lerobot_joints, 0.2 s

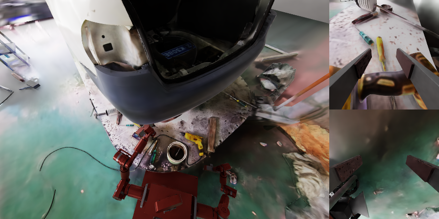R joints 140 -59 -101 -102 50 140 25, 376 -400 -307, 2 2 -100, 2 -100 -2, 94. L joints -68 96 76 -71 51 -74 94, 588 415 67, 42 66 -62, 86 -50 6, 51. Torso joints 0. Base. Head 28 24. Camera 177 53 1093, 53 12 -84, 22 -98 -1
{"right_j1.pos": 139.8, "right_j2.pos": -59.1, "right_j3.pos": -101.0, "right_j4.pos": -101.6, "right_j5.pos": 50.4, "right_j6.pos": 139.9, "right_j7.pos": 25.0, "right_grip.pos": 100, "left_j1.pos": -67.8, "left_j2.pos": 96.0, "left_j3.pos": 76.4, "left_j4.pos": -71.2, "left_j5.pos": 50.6, "left_j6.pos": -73.6, "left_j7.pos": 93.9, "left_grip.pos": 54, "t1.pos": 0.1, "forward.pos": 0.0, "left.pos": 0.0, "turn_left.pos": 0.0, "pan.pos": 27.9, "tilt.pos": 24.0}

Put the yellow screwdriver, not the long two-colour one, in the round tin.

{"right_j1.pos": 139.8, "right_j2.pos": -59.1, "right_j3.pos": -101.0, "right_j4.pos": -101.6, "right_j5.pos": 50.4, "right_j6.pos": 139.9, "right_j7.pos": 25.0, "right_grip.pos": 100, "left_j1.pos": -67.7, "left_j2.pos": 96.0, "left_j3.pos": 76.5, "left_j4.pos": -71.3, "left_j5.pos": 50.7, "left_j6.pos": -73.5, "left_j7.pos": 93.8, "left_grip.pos": 53, "t1.pos": 0.1, "forward.pos": 0.0, "left.pos": 0.0, "turn_left.pos": 0.0, "pan.pos": 27.8, "tilt.pos": 23.9}
